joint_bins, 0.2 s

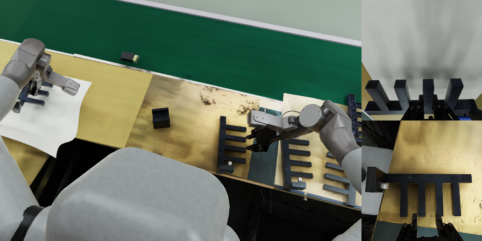R joints 76 43 -109 -65 37 -9 55, 452 -172 65, -7 55 -83, 99 15 2, 31. L joints -69 53 99 -42 15 2 -61, 461 632 53, 0 40 -91, -100 -4 -2, 14. Camera -1 -49 1025, 44 12 -89, 25 -97 0

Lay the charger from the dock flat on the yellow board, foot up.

122 121 127 131 128 131 123 115 135 121 130 140 129 124 137 0
